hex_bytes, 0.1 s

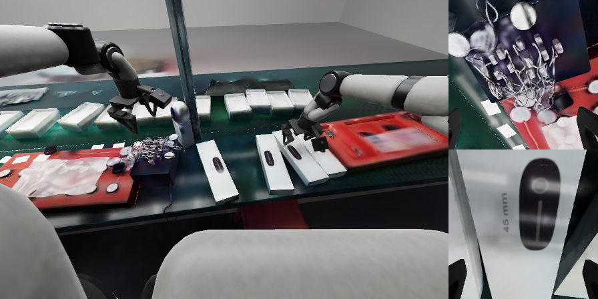R 275 450 488, -5 98 17, -96 0 -27, 89. L -247 305 420, 0 100 0, -30 0 -95, 89. Base. Camera 519, -1 72 70, 100 1 0

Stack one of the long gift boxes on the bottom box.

8067FD81C800800800035800800800800800800025800800800
